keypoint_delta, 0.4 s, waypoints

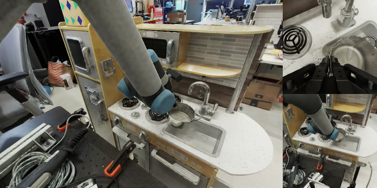R 139 417 553, 45 88 15, 37 -3 -93, 6. Camera 578, -3 54 84, 100 5 0

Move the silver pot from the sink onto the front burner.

R380499543483501518494497541
